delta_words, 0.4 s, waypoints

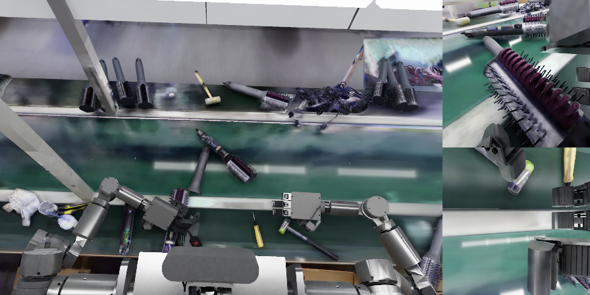R 298 1117 322, 3 100 7, 81 2 -59, 47, tips -59 -62 139, -70 -116 136, -46 -136 136, -6 -90 64. L -164 1172 350, 7 80 60, 99 1 -13, 107, tips -59 57 143, -84 175 130, -64 204 126, -11 105 33. Camera 1227, 2 87 48, 100 -2 0

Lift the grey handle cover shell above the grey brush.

R near 1 tipaway 0 open 3t500499499i500500500m500500500r500500499 L up 25 near 5 tipaway 0 open 2t500500500i500499500m500499500r500500500
